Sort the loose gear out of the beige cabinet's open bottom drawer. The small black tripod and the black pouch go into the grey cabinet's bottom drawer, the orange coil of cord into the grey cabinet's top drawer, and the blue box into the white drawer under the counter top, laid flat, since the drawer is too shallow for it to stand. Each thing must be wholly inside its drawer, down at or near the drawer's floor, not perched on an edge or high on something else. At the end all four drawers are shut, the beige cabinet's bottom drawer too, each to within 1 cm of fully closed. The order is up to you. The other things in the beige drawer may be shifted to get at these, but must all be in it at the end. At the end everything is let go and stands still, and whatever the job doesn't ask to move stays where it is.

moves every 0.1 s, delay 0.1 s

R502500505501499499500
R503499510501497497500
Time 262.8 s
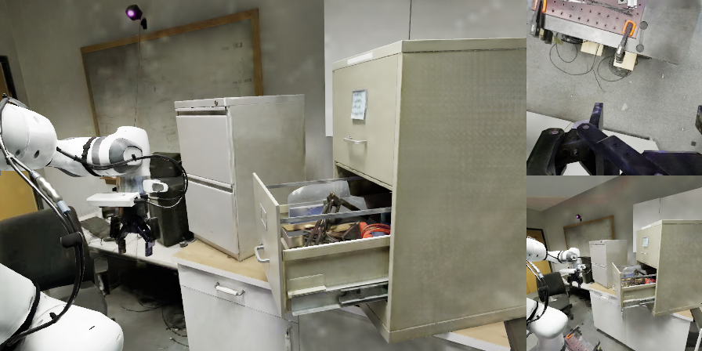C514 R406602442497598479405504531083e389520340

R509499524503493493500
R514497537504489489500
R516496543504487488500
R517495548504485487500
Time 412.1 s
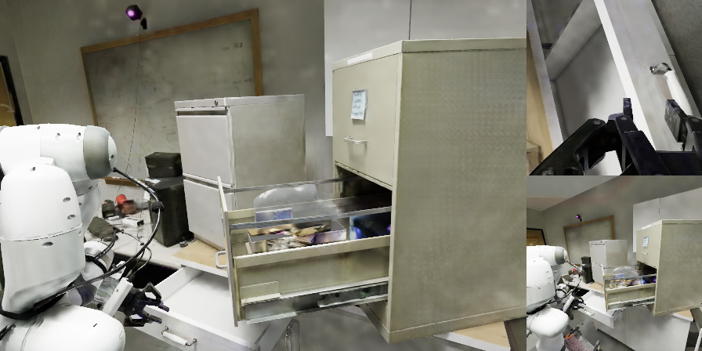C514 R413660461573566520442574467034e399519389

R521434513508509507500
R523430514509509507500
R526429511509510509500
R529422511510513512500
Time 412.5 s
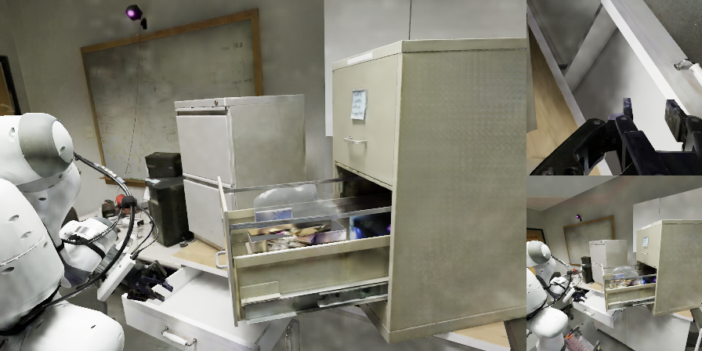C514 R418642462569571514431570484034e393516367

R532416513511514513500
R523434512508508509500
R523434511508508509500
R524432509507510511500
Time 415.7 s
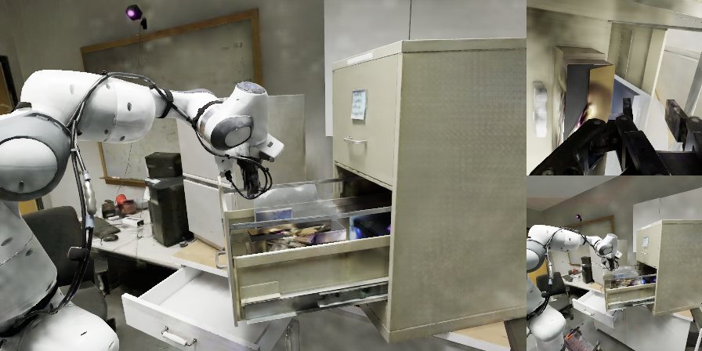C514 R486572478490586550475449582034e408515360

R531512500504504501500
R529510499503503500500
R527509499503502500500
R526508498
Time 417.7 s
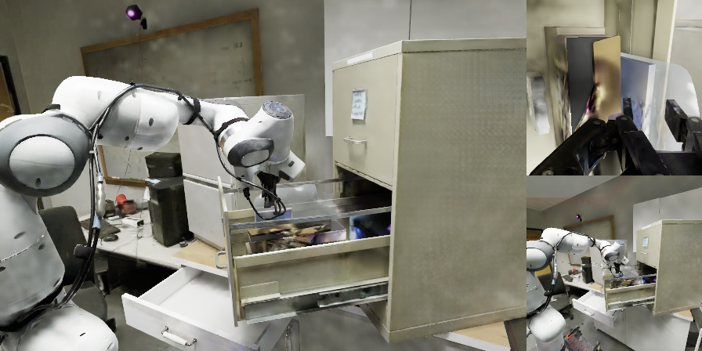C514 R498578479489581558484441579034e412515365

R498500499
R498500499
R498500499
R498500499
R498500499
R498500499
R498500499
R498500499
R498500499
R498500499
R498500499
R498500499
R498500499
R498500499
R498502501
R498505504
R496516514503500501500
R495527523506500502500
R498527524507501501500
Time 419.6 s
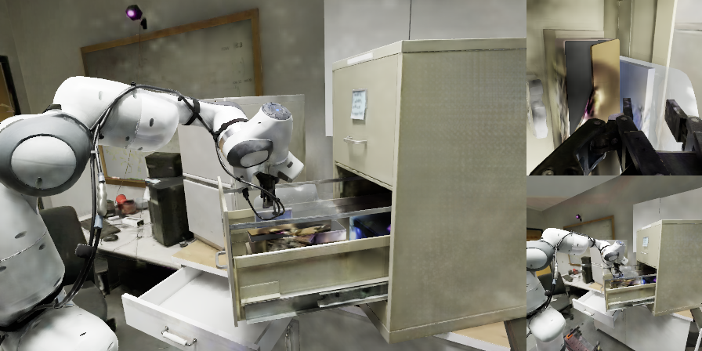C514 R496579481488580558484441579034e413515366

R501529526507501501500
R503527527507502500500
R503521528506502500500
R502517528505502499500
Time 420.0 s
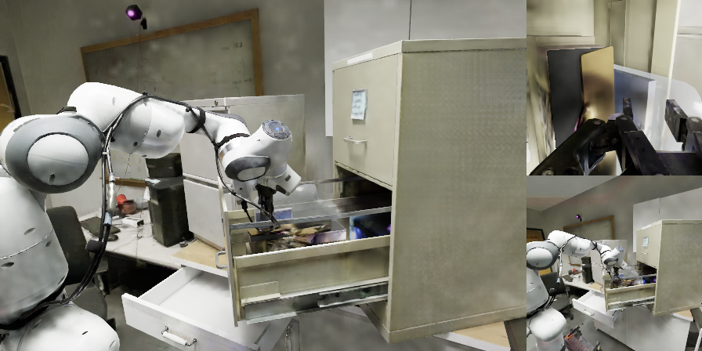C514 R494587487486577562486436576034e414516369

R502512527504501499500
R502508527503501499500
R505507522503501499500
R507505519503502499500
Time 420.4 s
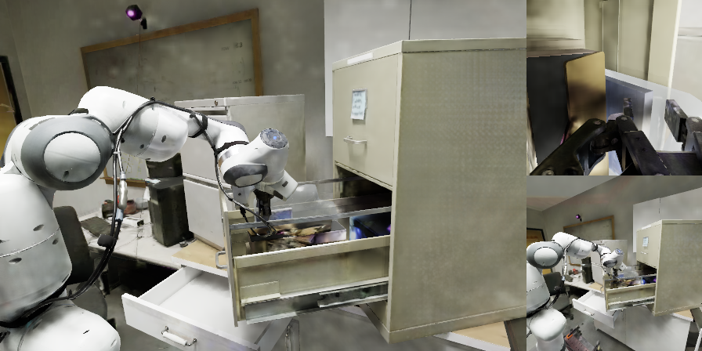C514 R493591492486576563486435575034e415516372

R507506518502502499500
R507508517
R506511516500501498500
R506514515499501498500
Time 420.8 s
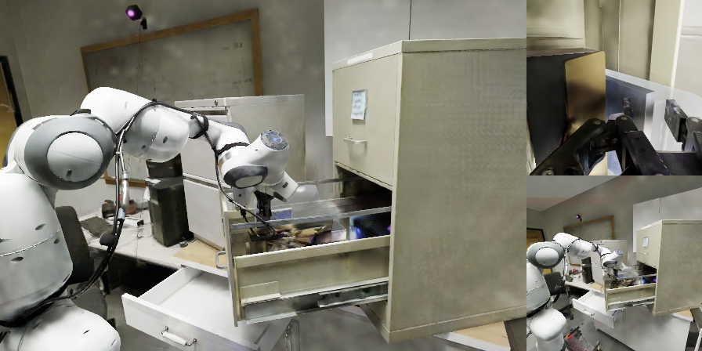C514 R493592493486576563486435575034e416516373

R506516514498501498500
R506518513497501497500
R506519512494501497500
R505518511492501496500
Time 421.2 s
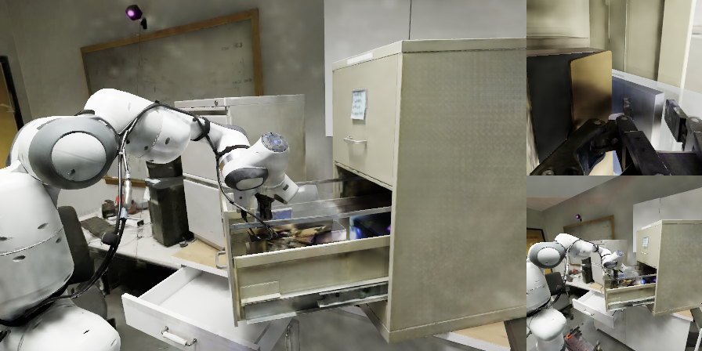C514 R493595493486578561485438577034e417516375

R505515511493502497500
R506512510492502497500
R507511509491503497500
R507511508490503497500
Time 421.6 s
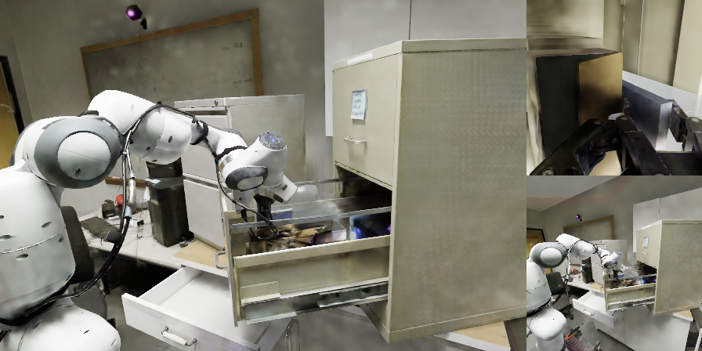C514 R493598492488582555483443581034e417517376

R507512508490502498500
R506513507491502499500
R506511507493502500500
R505509508495502500500
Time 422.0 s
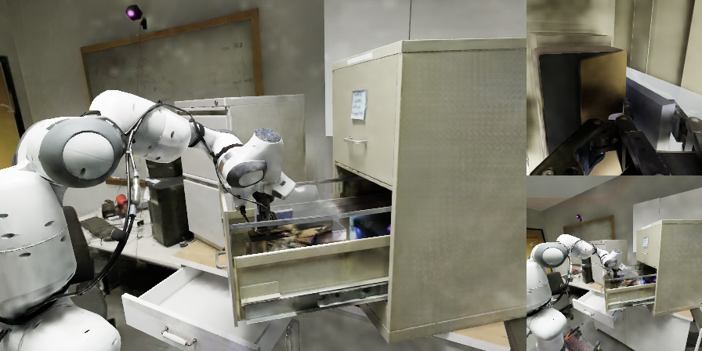C514 R494599492491587548482451585034e417517377

R505508508497502500500
R504507508
R504507508
R504506508
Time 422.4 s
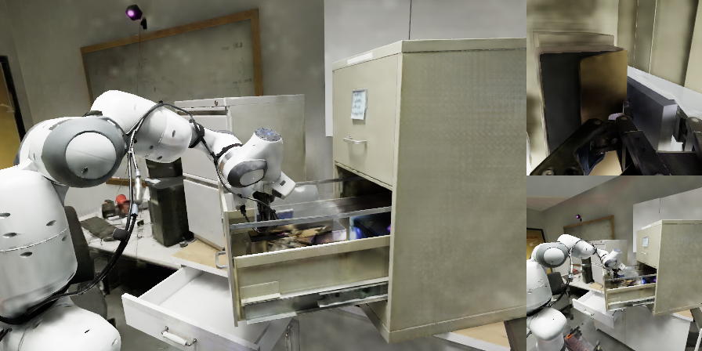C514 R494600492491588547482452586034e418517378

R504506508
R503505508
R503505508
R503504507
R503504506497501500500
R504503503495501500466
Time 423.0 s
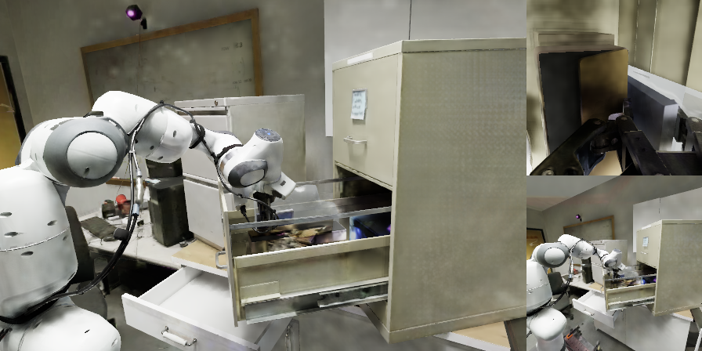C514 R494601492492588546483453587034e418517379

R504502500493501499466
R505502497492501499470
R505503496492501499475
R504502497492501499478
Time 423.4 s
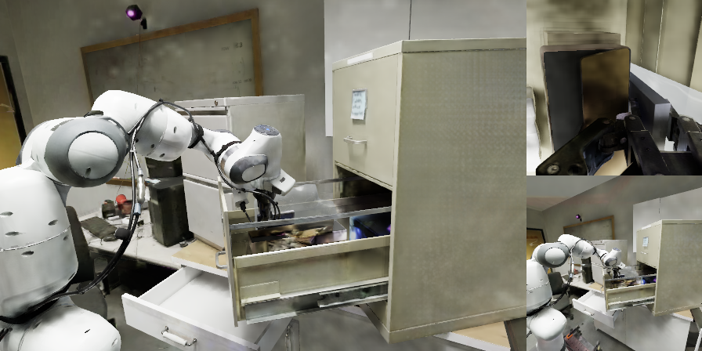C514 R495600490493591540482459589021e418517379

R504500496491500499480
R504500499494500499481
R504499498494500499483
R505497497494500499484
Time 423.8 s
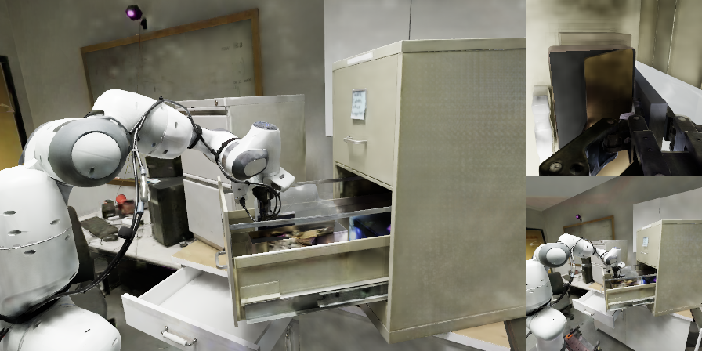C514 R495601488494594533482466592016e418518380

R505497498495500499485
R505497498496501499486
R505497497496501499490
R505497497497501499490
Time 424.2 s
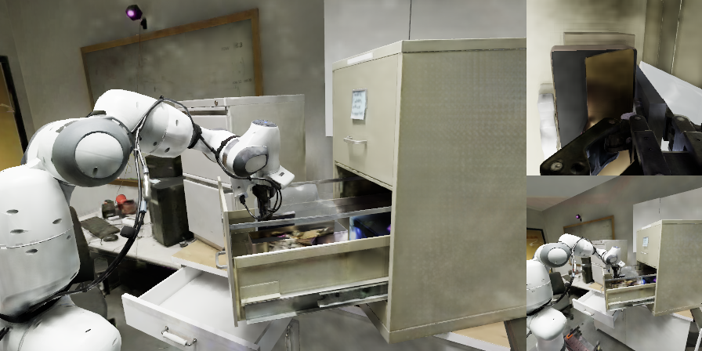C514 R495600488495596529481471594014e419518381

R505497497
R505497497
R505498497
R505498497
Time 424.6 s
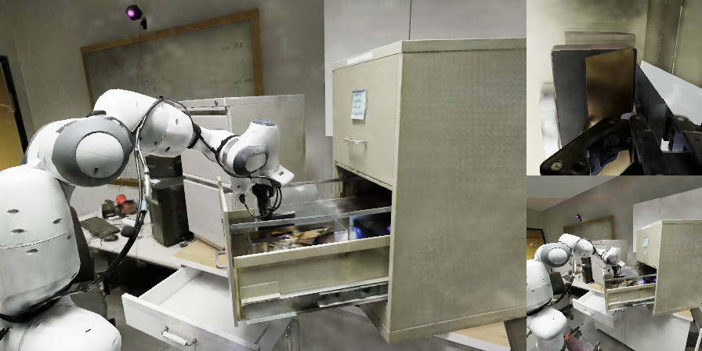C514 R495600488495596528481472594014e419518381

R504498498
R504499498
R503499498
R502500498
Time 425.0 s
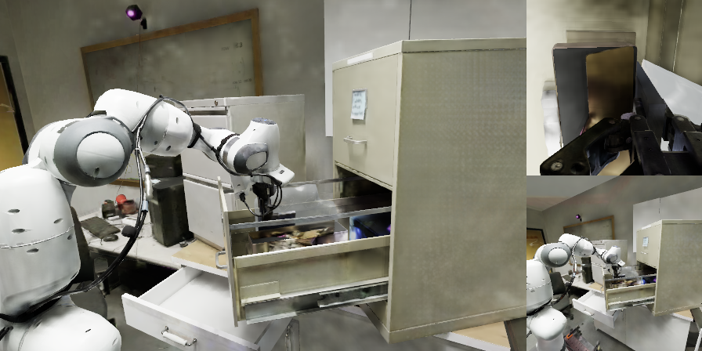C514 R496600487495596527482473594014e419518381

R502500498
hold
hold
hold
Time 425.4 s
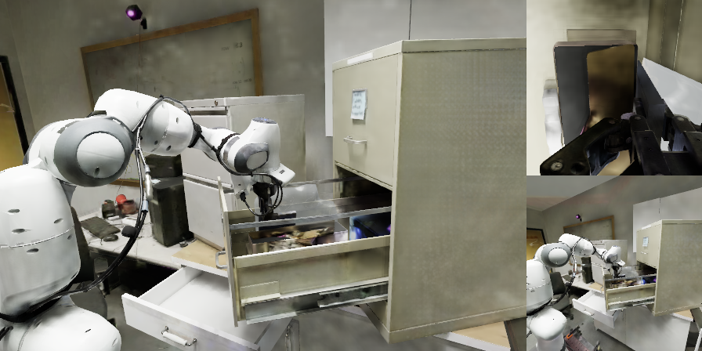C514 R496599487496596527482473595014e419518381

R500498498
R500495498
R501485495
R501476493
R501463489
R499453487
R497442485
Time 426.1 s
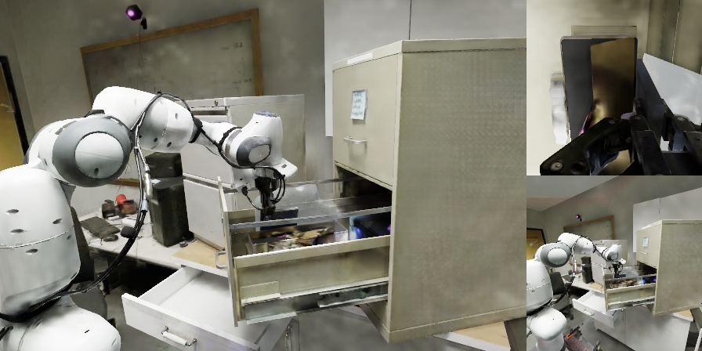C514 R498594485495596526482474595014e419518380

R496435485501499498490
R494431486502498496490
R493429488502497494490
R490427491502495492490
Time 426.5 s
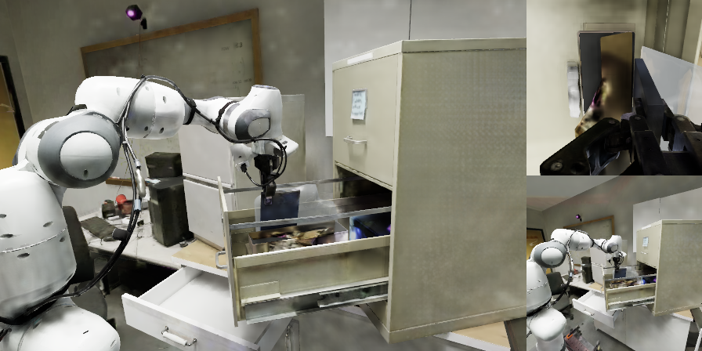C514 R499576480498597525481475595014e417517376

R489426494503494491490
R487424498503493488490
R485423500503492486490
R484435503503492487490
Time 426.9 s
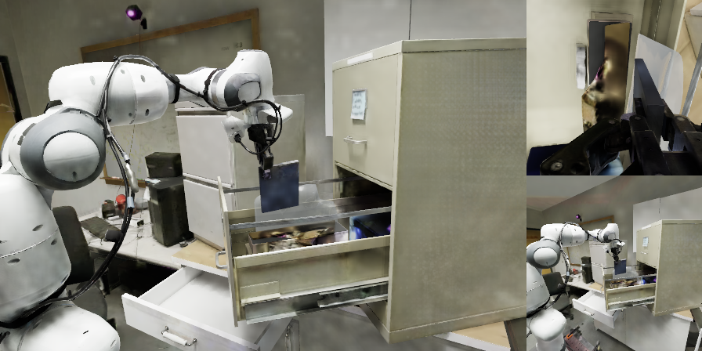C514 R499554475507596526475476594014e414516372

R485447505503493489490
R487469507502494493490
R490485508501495497490
R491495510501496499490
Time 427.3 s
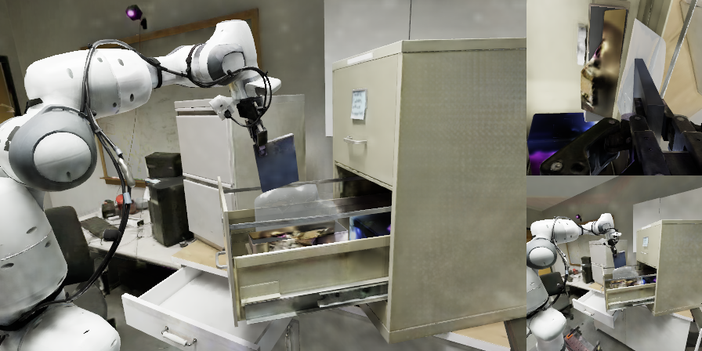C514 R497538473516595528469478593014e412515369

R492498510501496499490
R493498511501496499490
R493498511501496499490
R494498510501496499490
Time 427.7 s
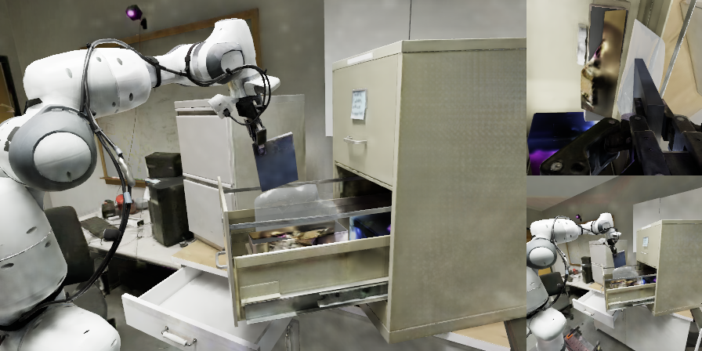C514 R496538474516595528469478592014e412515369

R496498508501497499490
R499498505
R501499503
R502499502
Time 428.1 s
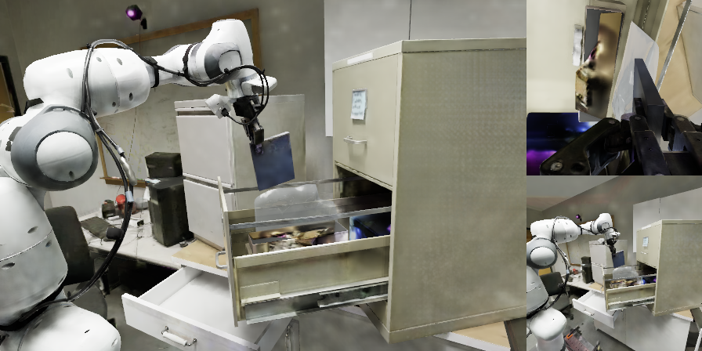C514 R494538476515595528466478592014e412515369

R502500501
R502500501
hold
hold
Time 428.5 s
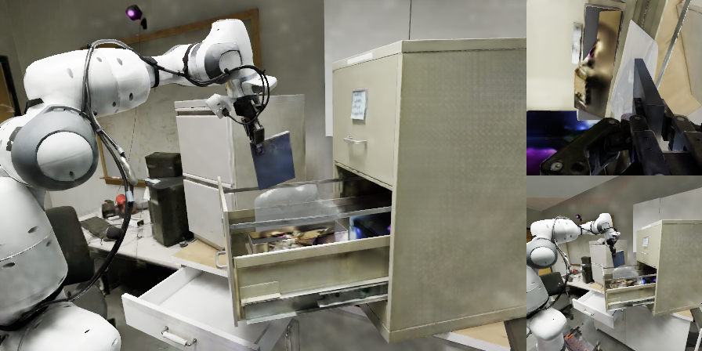C514 R495538476516594529466478591014e412515370

hold
hold
hold
hold
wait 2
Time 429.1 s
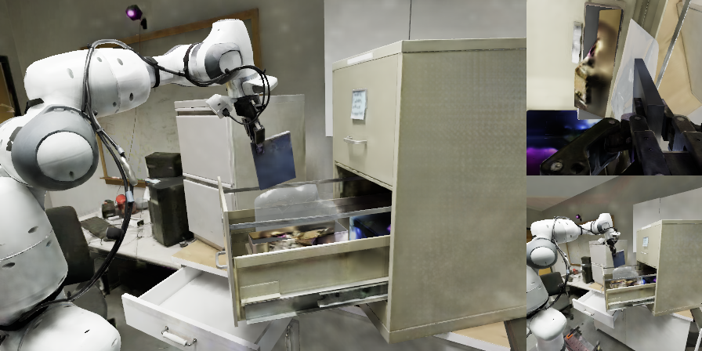C514 R495538476516594529466478591014e412515370

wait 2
R496499504501499500490
R493497507502499499490
R483493517503498496490
R474490526503496494490
R468489529503496493490
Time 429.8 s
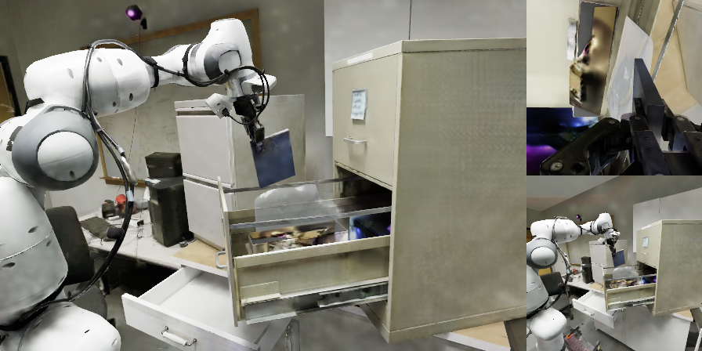C514 R493536480517593532463476590014e412515370

R464492529502497492490
R464495527501498491490
R467498522500498491490
R467505521499498491490
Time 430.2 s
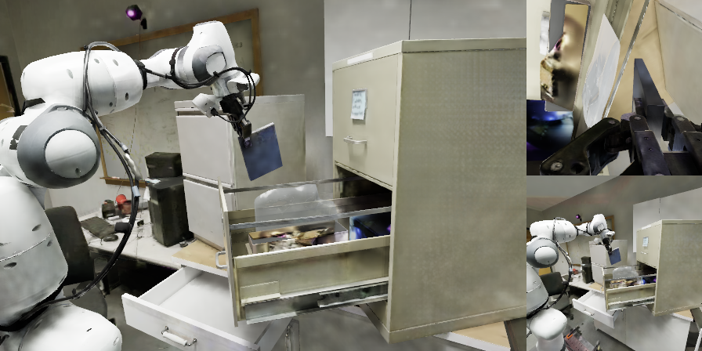C514 R483534491521591536455476586014e410515371

R467511520497499491490
R470514517496499492490
R470520516495499492490
R471524516494499492490
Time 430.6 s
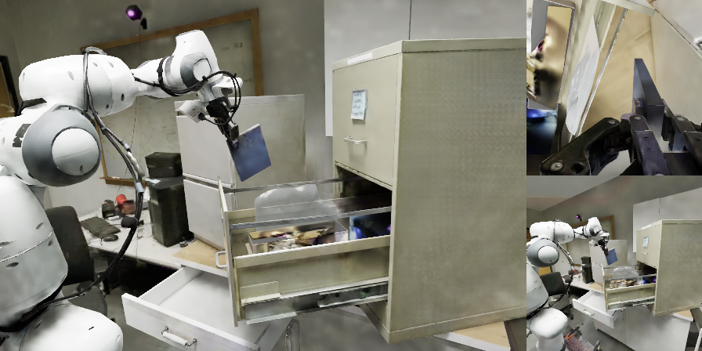C514 R473537499525590535450482585014e409515372

R472527517493499492490
R472531517492499492490
R473532517491499491490
R475532516491499491490
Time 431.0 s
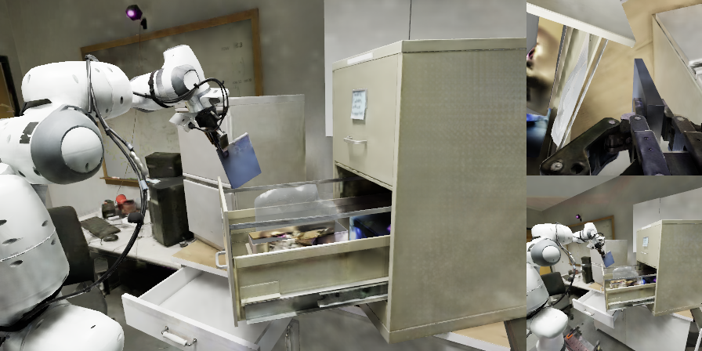C514 R465545503528591529446490583014e408515374

R477534514491499492490
R479536511490500492490
R481535508490500493490
R483538503490500493490
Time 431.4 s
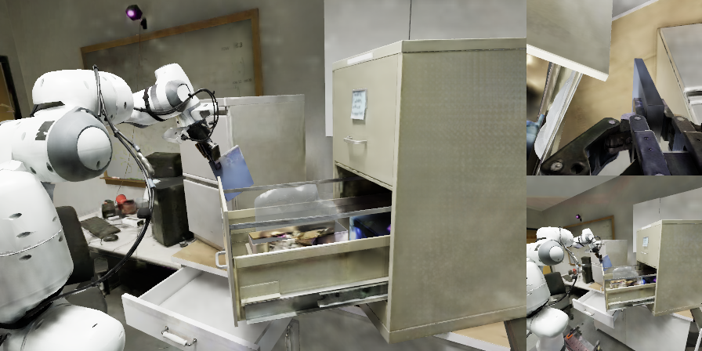C514 R457556509532592522442501581014e408516379

R484540499489500493490
R486540496488501493490
R486540494488501493490
R487541493488501493490
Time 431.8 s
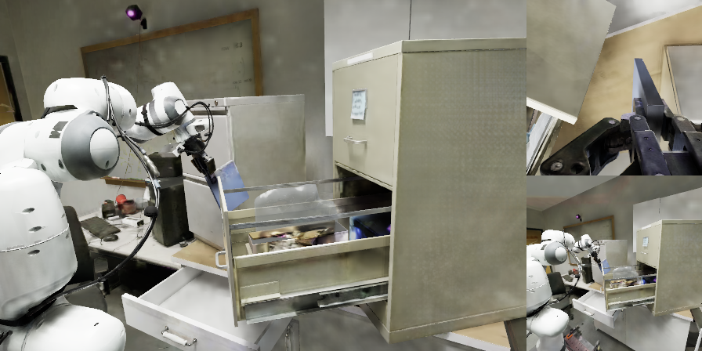C514 R452570511535593514439511579014e408517384

R487541492488500493490
R487541492487500493490
R487541492487500493490
R488540493488501493490
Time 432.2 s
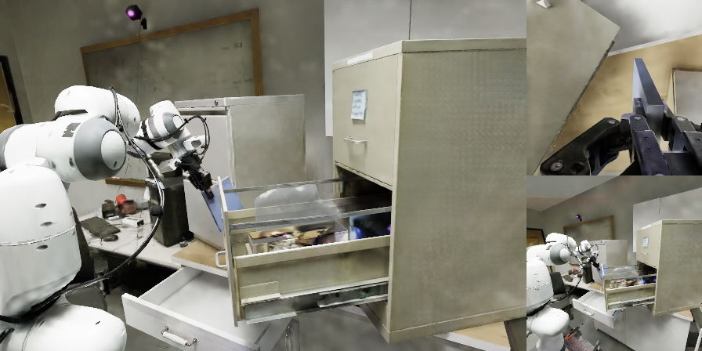C514 R448584511537593504437522575014e408519389

R488540493488501493490
R488540493488500493490
R488539493488500492490
R489539494488500492490
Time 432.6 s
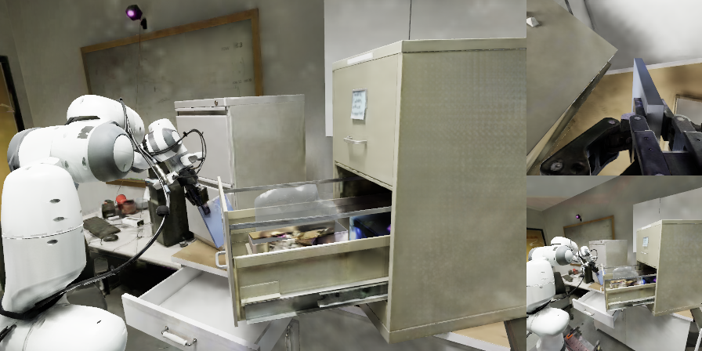C514 R443598510539592494436532570014e409521395

R489540494488500491490
R490539494488500491490
R493539494488500490490
R495538494488499490490
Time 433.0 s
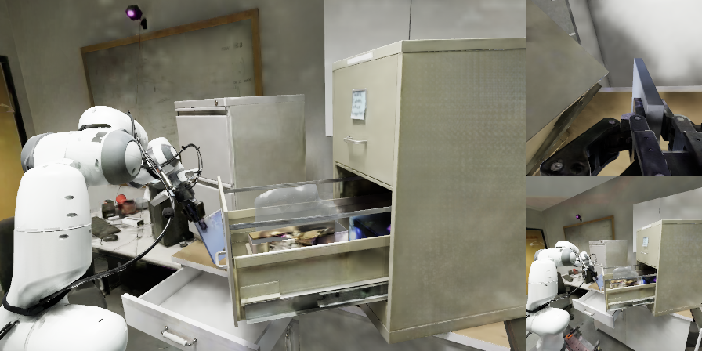C514 R439613509543589484435542564014e409525403

R497536495488499489490
R501536496489499488490
R503536496489499487490
R505535497489499486490
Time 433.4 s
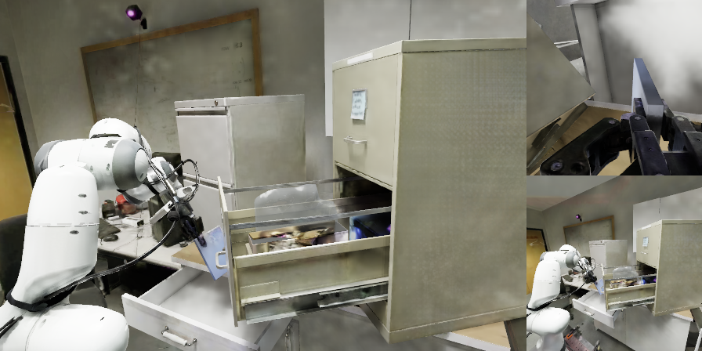C514 R438627507548584475436553556014e409530411

R507535497489499485490
R509535497489499484490
R511534497490498484490
R512535497490498484490
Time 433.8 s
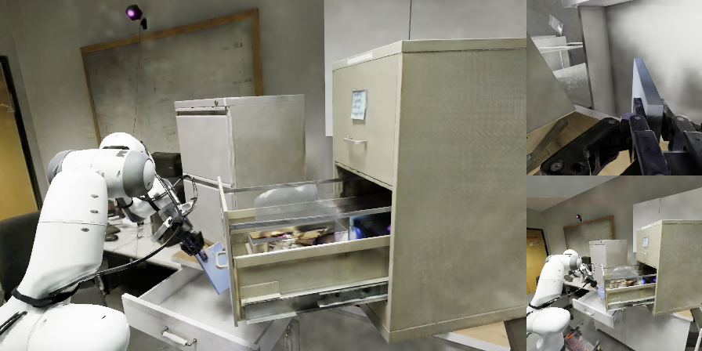C514 R439644505557575466440566545014e408538420

R512534498490498484490
R512533498490498483490
R511534499490498483490
R511534500490497483490
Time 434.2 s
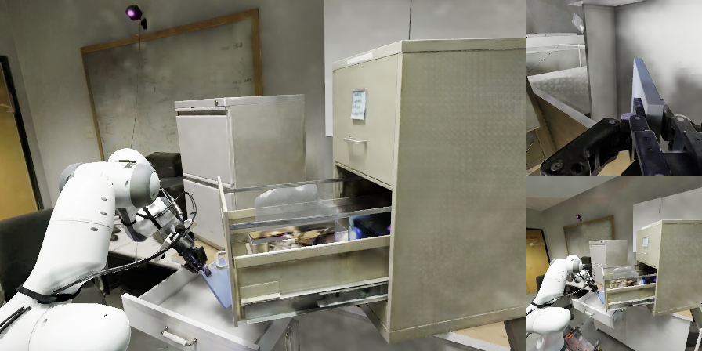C514 R441656502564566461444575536014e407546428

R511534500491497483490
R511533501492497483490
R511533502493498483490
R511532502494498484490
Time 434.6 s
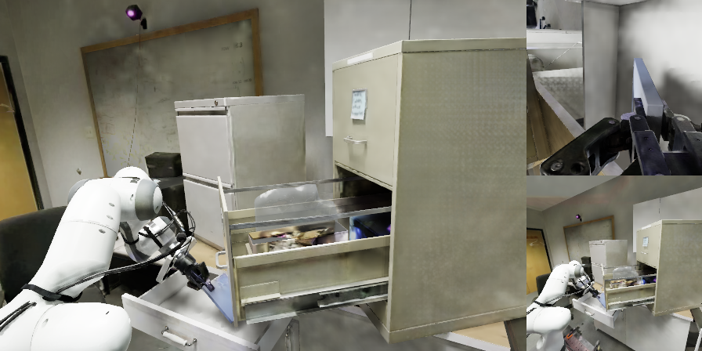C514 R443671500571556457451583526014e404558436

R509518505496499486490
R508514505498499487490
R508510506499499488490
R507508506500499488490
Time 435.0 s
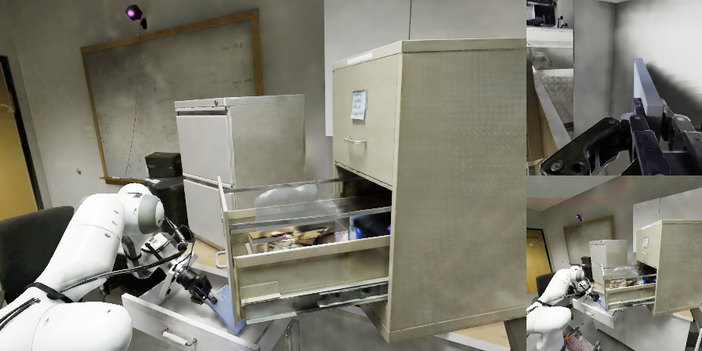C514 R445682499575548455456588520014e402569441

R507507505500499489490
R506507505500499490490
R505506505500499491490
R504505505501499492490
